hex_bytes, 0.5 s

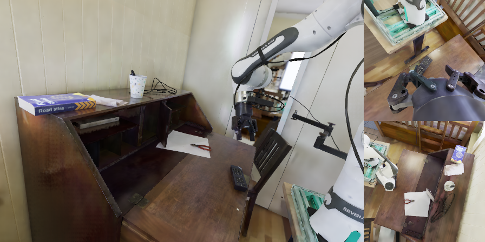R 335 284 705, 15 85 -50, -87 -13 -48, 88. Camera 461, 5 32 95, 99 -17 0

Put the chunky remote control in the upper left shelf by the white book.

5A36DF9E35BBA57B59000
